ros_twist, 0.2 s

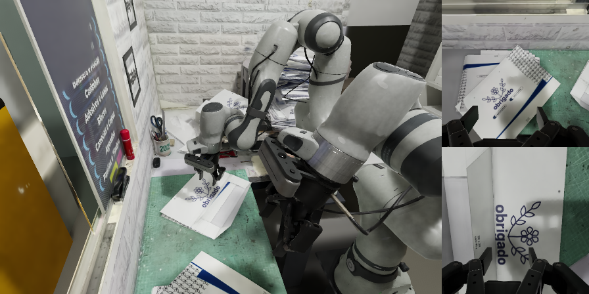R 417 -246 96, 9 -6 -99, 81 -58 11, 60. L 342 274 392, 45 0 -89, -1 -100 -1, 88. Camera 482 582 810, -12 -83 -55, -99 14 0

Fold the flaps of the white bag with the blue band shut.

right_twist: {linear: {x: 0.004, y: 0.017, z: -0.014}, angular: {x: -0.01, y: 0.00, z: 0.05}}
right_gripper: {position: 0.059}
left_twist: {linear: {x: 0.000, y: 0.000, z: 0.000}, angular: {x: 0.00, y: 0.00, z: 0.00}}
left_gripper: {position: 0.088}
